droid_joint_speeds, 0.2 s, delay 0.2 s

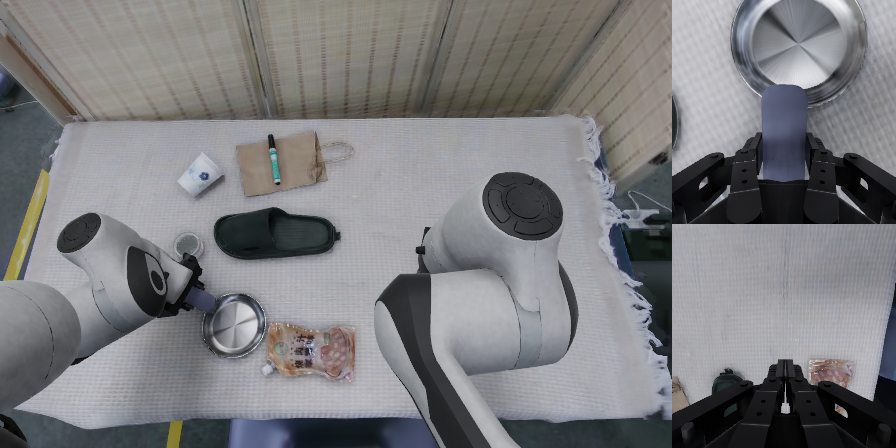R joints 5 -23 6 -150 6 130 52, 401 -171 260, 5 5 -100, -100 2 -5, 1. L joints 1 15 4 -145 -24 152 98, 424 276 42, -9 -18 -98, -89 45 0, 35. Camera 247 -24 910, 36 -1 -93, -2 -100 0

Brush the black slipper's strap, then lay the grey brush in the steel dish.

[0.04, 0.13, 0.03, 0.03, 0.06, 0.15, 0.03, 1.00, -0.03, -0.16, 0.05, -0.03, 0.11, -0.12, -0.10, 1.00]
